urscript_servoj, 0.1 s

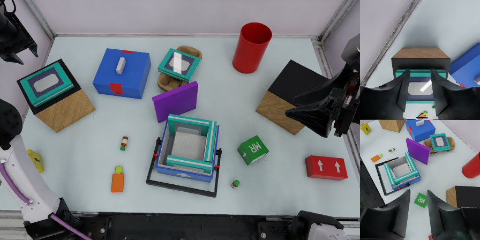R joints -12 58 76 -65 -58 -42, 223 -215 335, 52 76 -38, 82 -57 0, 34. L joints 17 128 137 -73 -11 -19, 461 473 205, 37 30 -88, 63 -77 0, 40. Camera 0 -2 707, 45 2 -89, 2 -100 -1
servoj([-0.2082, 1.0112, 1.3305, -1.1262, -1.0205, -0.7264]) # right
rq_move(157) # right
servoj([0.2930, 2.2309, 2.3828, -1.2671, -0.1869, -0.3380]) # left
rq_move(140) # left

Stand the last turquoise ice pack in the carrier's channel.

servoj([-0.2082, 1.0072, 1.3351, -1.1332, -1.0200, -0.7275]) # right
servoj([0.2919, 2.2220, 2.3658, -1.2557, -0.1822, -0.3343]) # left
rq_move(138) # left
